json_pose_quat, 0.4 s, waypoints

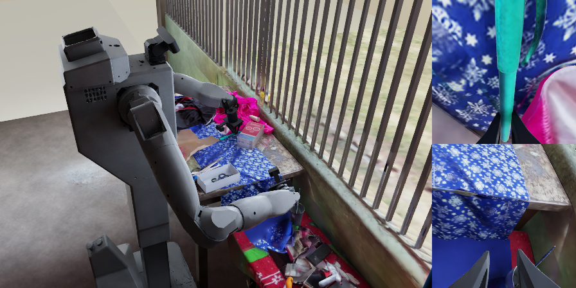R 533 -255 264, 28 83 -49, 94 -13 32, 26. L 583 303 206, 21 5 -98, -24 97 -1, 10. Camera -240 -1430 1437, 31 76 -56, 93 -38 0
{"right": {"position": [0.533, -0.255, 0.264], "rotation": [0.215, -0.596, -0.623, -0.459], "gripper": 0.026}, "left": {"position": [0.583, 0.303, 0.206], "rotation": [0.105, -0.122, 0.987, 0.010], "gripper": 0.010}}

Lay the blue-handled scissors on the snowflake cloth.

{"right": {"position": [0.489, -0.220, 0.284], "rotation": [0.192, -0.500, -0.738, -0.411], "gripper": 0.027}, "left": {"position": [0.582, 0.302, 0.213], "rotation": [0.106, -0.122, 0.987, 0.010], "gripper": 0.000}}
